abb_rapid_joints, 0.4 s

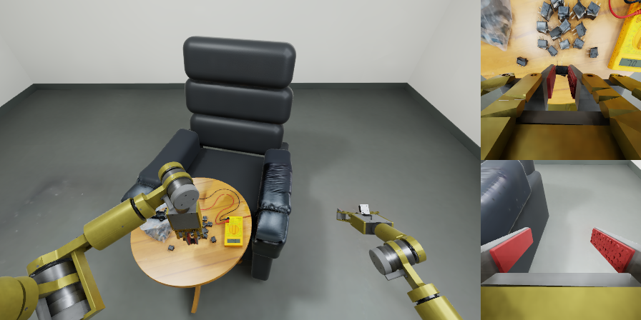R joints -100 90 -105 102 -20 -45 -158, 570 -431 54, 75 -3 -66, -2 -100 1, 83. L joints -117 -97 145 -81 -19 102 -62, 440 173 72, 0 0 -100, 8 -100 0, 19. Torso joints 134. Base. Camera 61 0 839, 71 1 -70, 0 -100 0
T_ROB_R: MoveAbsJ [-100.5,90.4,-104.7,101.5,-20.2,-45.4,-157.8], vmax, fine, tool0;
T_ROB_R: g_MoveTo 83.0;
T_ROB_L: MoveAbsJ [-117.3,-97.1,145.0,-80.7,-18.8,102.0,-61.9], vmax, fine, tool0;
T_ROB_L: g_MoveTo 19.3;
Set_torso [134.0];
Set_base [0.0,0.0,0.0];

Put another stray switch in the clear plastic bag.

T_ROB_L: MoveAbsJ [-117.9,-97.5,142.7,-80.2,-17.4,102.1,-61.1], vmax, fine, tool0;
T_ROB_L: g_MoveTo 15.1;
